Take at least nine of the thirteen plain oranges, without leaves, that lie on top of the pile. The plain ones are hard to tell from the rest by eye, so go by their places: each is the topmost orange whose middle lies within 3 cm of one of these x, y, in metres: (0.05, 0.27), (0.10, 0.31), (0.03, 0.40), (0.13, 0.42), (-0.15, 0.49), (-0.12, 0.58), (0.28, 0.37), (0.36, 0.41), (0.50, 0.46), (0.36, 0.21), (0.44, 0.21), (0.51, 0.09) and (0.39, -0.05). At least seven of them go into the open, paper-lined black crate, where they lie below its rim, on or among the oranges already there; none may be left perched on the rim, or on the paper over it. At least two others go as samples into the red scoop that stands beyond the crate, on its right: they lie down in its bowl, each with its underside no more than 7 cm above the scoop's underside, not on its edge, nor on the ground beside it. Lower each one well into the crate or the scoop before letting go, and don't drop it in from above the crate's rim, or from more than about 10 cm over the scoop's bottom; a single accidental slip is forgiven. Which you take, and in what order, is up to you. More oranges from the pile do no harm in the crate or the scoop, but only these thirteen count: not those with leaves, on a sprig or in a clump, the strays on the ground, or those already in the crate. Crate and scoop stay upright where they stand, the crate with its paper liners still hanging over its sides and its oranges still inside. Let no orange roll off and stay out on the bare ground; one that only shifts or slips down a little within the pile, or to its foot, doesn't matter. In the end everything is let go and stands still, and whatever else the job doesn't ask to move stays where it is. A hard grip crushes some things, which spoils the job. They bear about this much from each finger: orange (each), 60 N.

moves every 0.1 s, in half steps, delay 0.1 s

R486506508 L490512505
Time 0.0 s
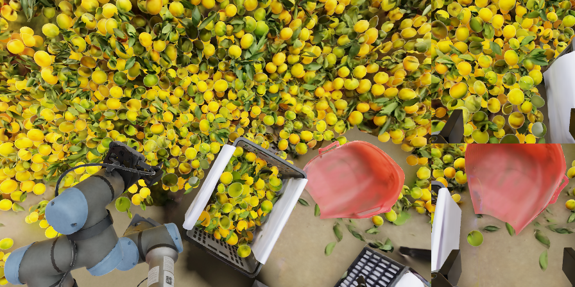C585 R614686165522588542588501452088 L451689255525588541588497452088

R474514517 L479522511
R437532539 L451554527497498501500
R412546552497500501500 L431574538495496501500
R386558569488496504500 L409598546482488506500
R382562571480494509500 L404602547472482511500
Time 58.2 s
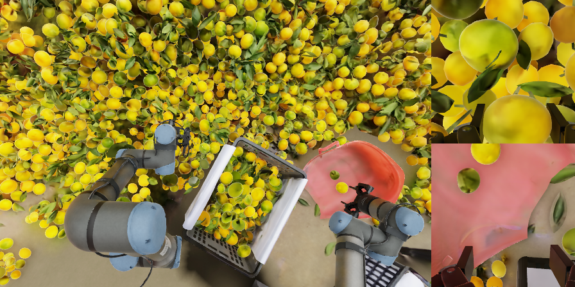C585 R643775217489598516452510413069 L444804287489599513485511402053

hold
L503484499
L505466496
L516422489
L525392482
L545368471
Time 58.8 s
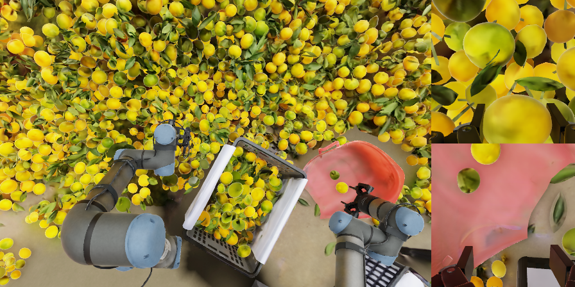C585 R643775217489598516452510413069 L446796285489599513485511402053

L558368462498500499490
L577374453497504498490
L587382449497506498490
L602398443498508496490
L609406439498508496490
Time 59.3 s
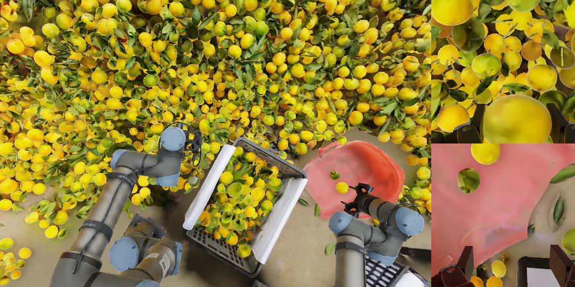C585 R643775217489598516452510413069 L461768276490599511482509402053

L617422433496510495490
L621432431493510496490
L628450428493512496490
L632460428493512496490
L636478425493512496490
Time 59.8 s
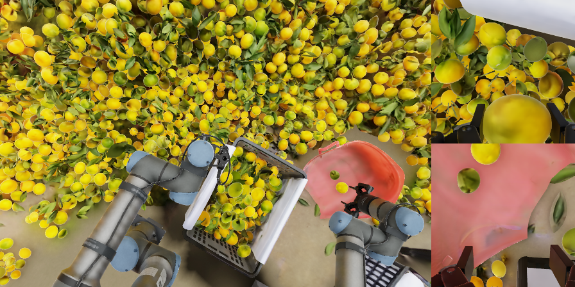C585 R643775217489598516452510413069 L488751260494600508475506403053

L637490424493512496490
L634512424493512496490
L634526424493512496490
L628552430493510496490
L625568433495510497490
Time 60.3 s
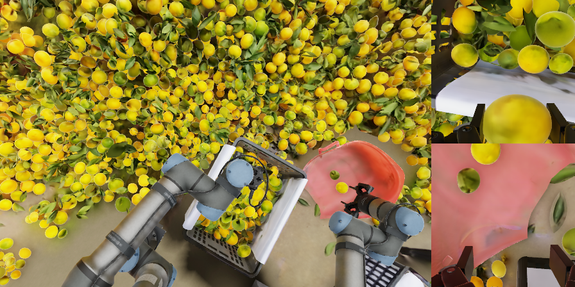C585 R643775217489598516452510413069 L519752243498600503466502406053

L608594441495508497490
L596610448497506498490
L570622461
L554624469
L530612481
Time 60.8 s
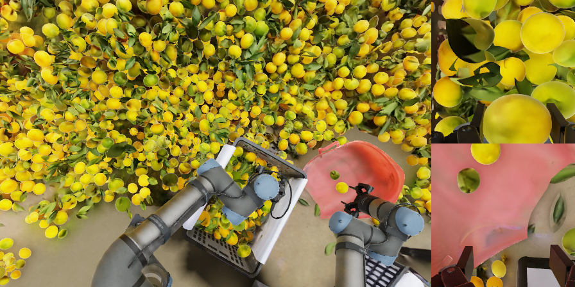C585 R643775217489598516452510413069 L541774232500600501462501408053

L522602487
L509582493
L505570496
L499546497498500499518
L499534497498500499518
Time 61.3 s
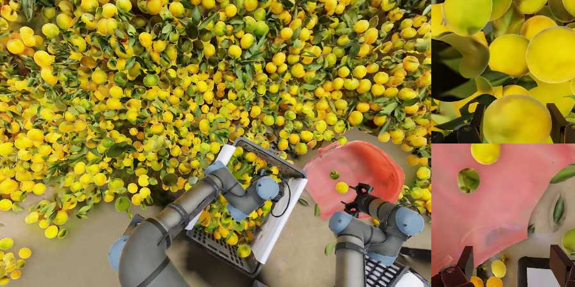C585 R643775217489598516452510413069 L545793230500600501462501408053

L499516497498500499518
L500510500500500500511
L498504499
L498504499
L498504499
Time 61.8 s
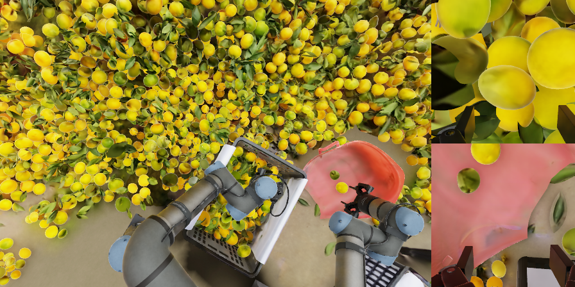C585 R643775217489598516452510413069 L545795229501600500462501408071

hold
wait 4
L500482500
L500464500
L500416504
L502382508
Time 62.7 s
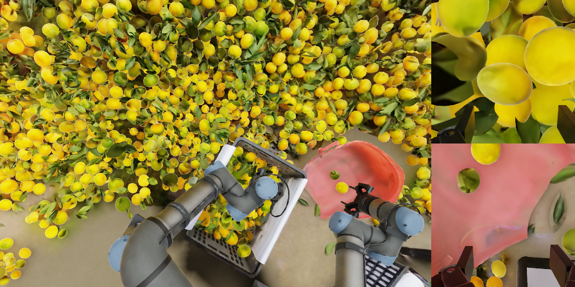C585 R643775217489598516452510413069 L545792229500600500462500408071

L504350524500498500500
L505346534499494502500
L507348558498488503500
L508356572500482504500
L511386605499476506500
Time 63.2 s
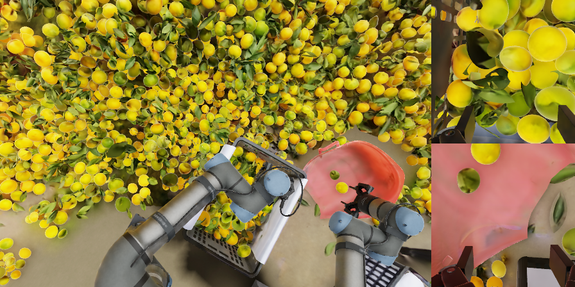C585 R643775217489598516452510413069 L546761236498600499466498406071

L513412625499474506500
L514464646496470507500
L516496652496470507500
L516534652495466509500
L516548648497468510500
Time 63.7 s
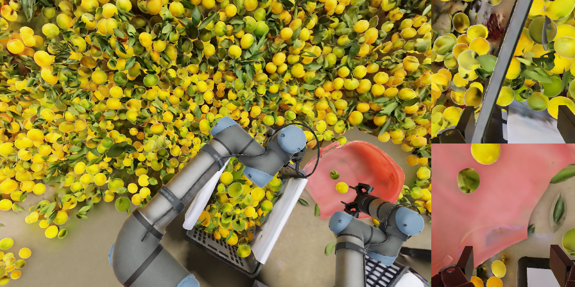C585 R643775217489598516452510413069 L549748266494600496487495401071

L513570641497468510500
L512580636497470510500
L511592628496472507500
L512598624496474507500
L510606616497480505500
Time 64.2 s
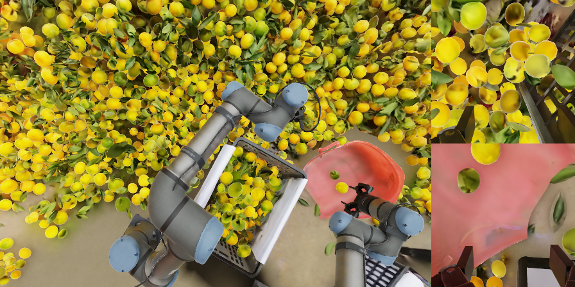C585 R643775217489598516452510413069 L553765297488599491512492401071

L508612610498484503500
L506616595499492502500
L505614585
L502600559
L499586544
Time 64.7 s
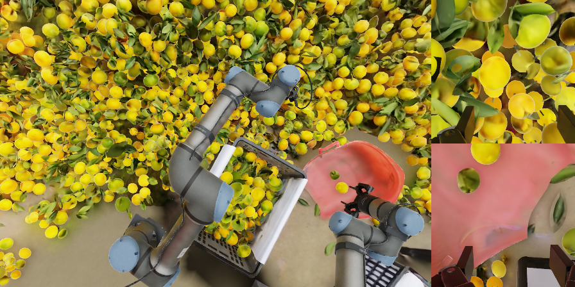C585 R643775217489598516452510413069 L555792321487599489520492402071

L498558520
L498540511
L496518502
L497510501
hold
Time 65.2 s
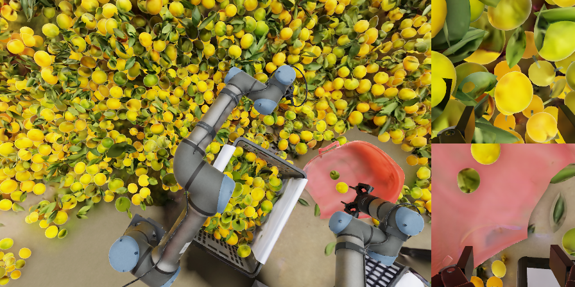C585 R643775217489598516452510413069 L555801323487599489520492402071

hold
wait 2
L497512498505488503500
L493524496511476504500
L491538492523456509500
L493536491530444509500
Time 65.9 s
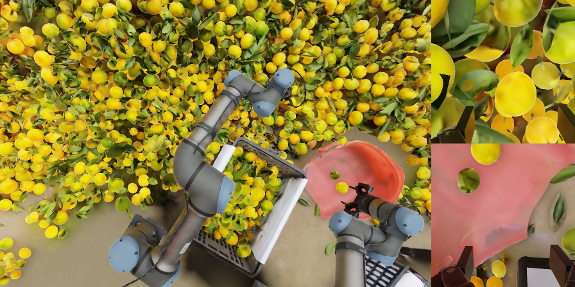C585 R643775217489598516452510413069 L553805323486599492530496405071

L492548490524454507500
L492556493514474504500
L493554496504494500500
L493552496
L497534498
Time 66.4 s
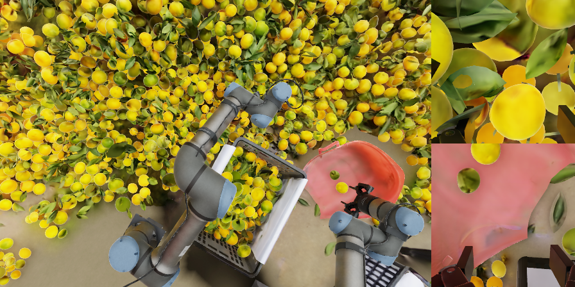C585 R643775217489598516452510413069 L552816322483599501552510415071

L497524501
L498512499499500502460
L498506496499500502460
L498504496497500501460
L499504497498500499460
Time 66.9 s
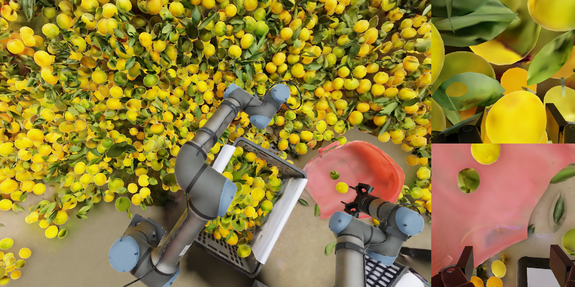C585 R643775217489598516452510413069 L551819322483598501552510415049

L501502498498500499460
L500502500500500500460
L501502498500500500460
L501502498500500500460
L501484498
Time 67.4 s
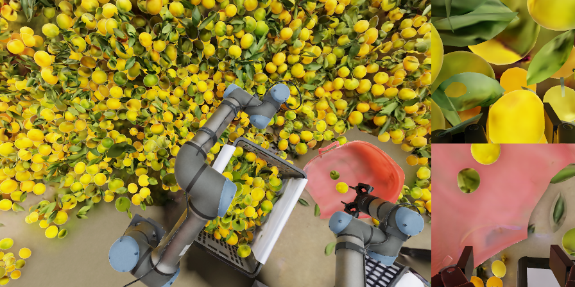C585 R643775217489598516452510413069 L551819321483599501552510415045

L504466498
L509418493
L515380495
L518346485
L516342477
L514340462502504497490
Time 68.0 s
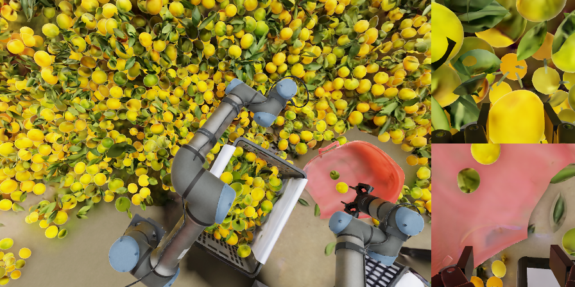C585 R643775217489598516452510413069 L553795318482598500552509415045

L510342452500506496490
L505352433500508493490
L503358422499508495490
L497376400500510493490
L494384389500512493490
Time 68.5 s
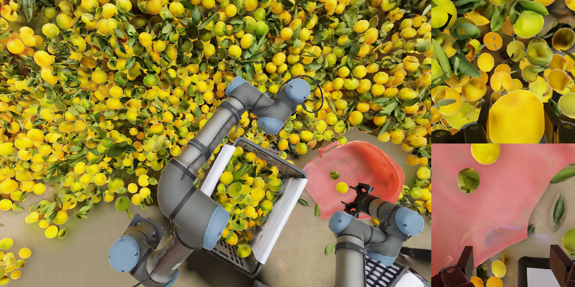C585 R643775217489598516452510413069 L554766305486599500548507413045

L488410369499512490490
L487424363501512491490
L482456351501512491490
L479472349501514491490
L475502347498512492490
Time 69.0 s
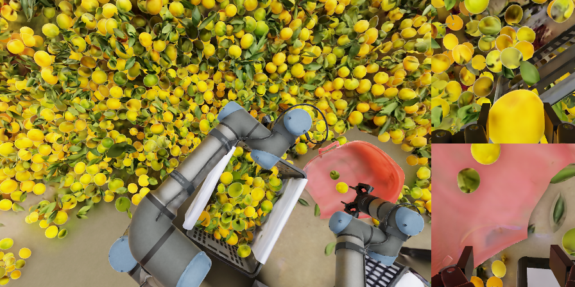C585 R643775217489598516452510413069 L550750272493600501539504408045

L476518350498512492490
L475544356500510493490
L474558361500510493490
L476580373500508493490
L479594384499506495490
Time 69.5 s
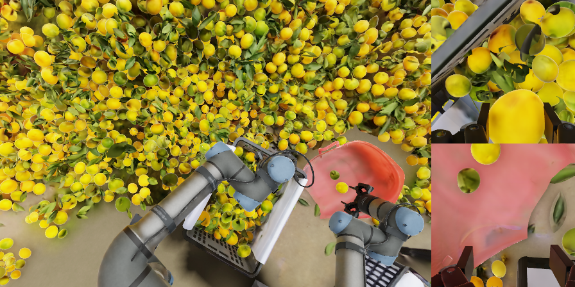C585 R643775217489598516452510413069 L545759242497600500532501405045

L481604407
L484606425
L490600450
L493594465
L497576482
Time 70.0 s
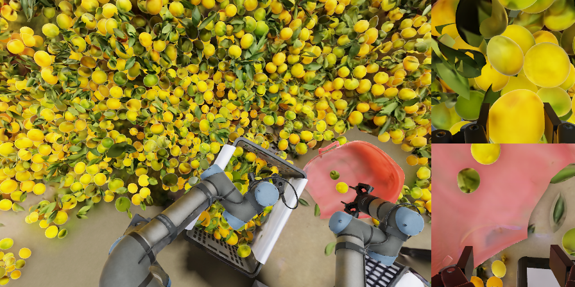C585 R643775217489598516452510413069 L541782224499600500530500405045

L497564489
L500542496501500498518
L501528498501500498518
L501510498500500500518
L501504498500502500511
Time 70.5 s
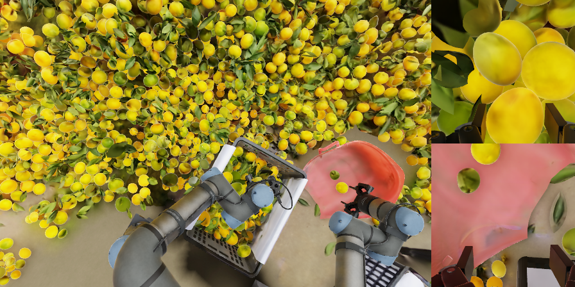C585 R643775217489598516452510413069 L541793222500600500530500405057

hold
hold
hold
hold
L500478500
L500458500
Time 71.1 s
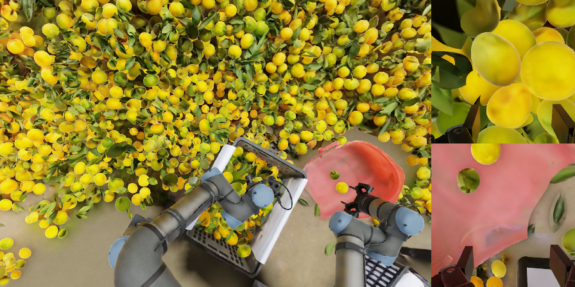C585 R643775217489598516452510413069 L541793222500600500530500405063

L497404498
L494368499
L487340494
L481344493
L481366493
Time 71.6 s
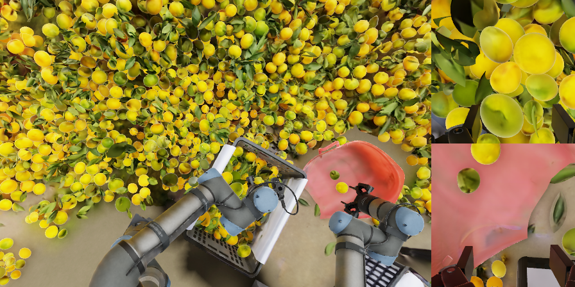C585 R643775217489598516452510413069 L539770221499600500530500404063

L486388496
L494426499
L497448501
L499476502
L499488502
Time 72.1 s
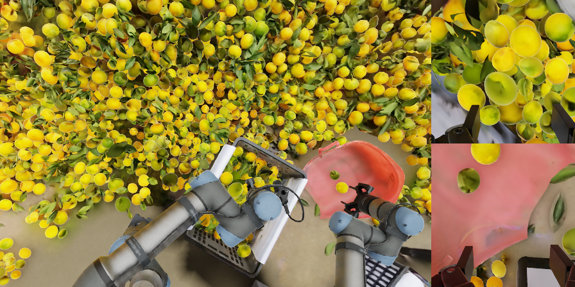C585 R643775217489598516452510413069 L537750220500600500530500404063

L501496503
L501496503
L501496503
hold
hold
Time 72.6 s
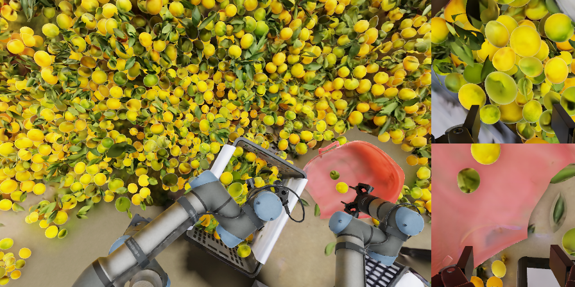C585 R643775217489598516452510413069 L537749220500600500530500404063

hold
hold
hold
hold
hold
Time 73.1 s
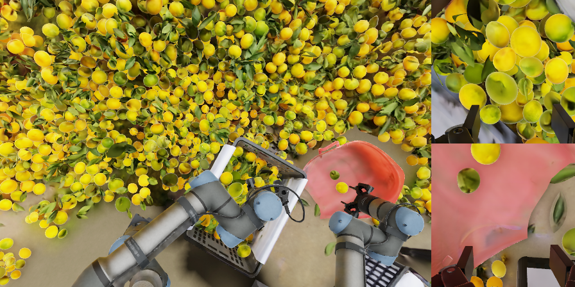C585 R643775217489598516452510413069 L537749220500600500530500404063

hold
hold
hold
hold
hold
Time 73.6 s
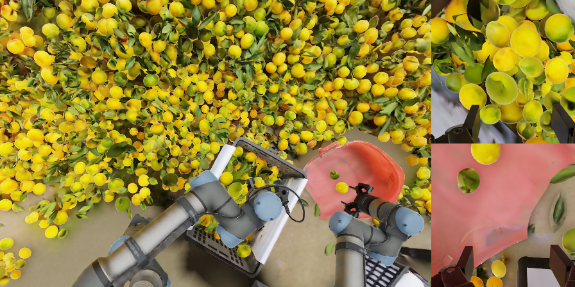C585 R643775217489598516452510413069 L537749220500600500530500404063

done
